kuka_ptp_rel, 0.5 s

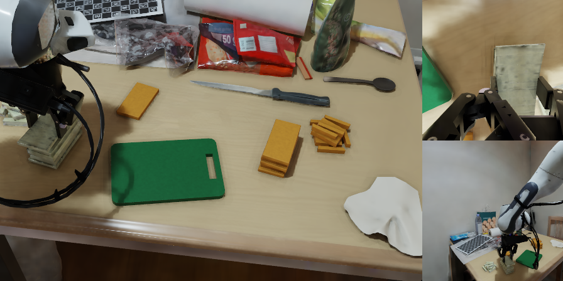R joints 9 30 -2 -114 5 143 18, 606 69 70, 0 3 -100, 25 97 2, 49. Camera 22 -199 743, 66 -1 -75, 7 -99 8

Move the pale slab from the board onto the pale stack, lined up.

PTP_REL {A1 -0.16, A2 -0.14, A3 0.19, A4 -0.34, A5 -0.21, A6 0.53, A7 -0.07}
GRIP(36.9)
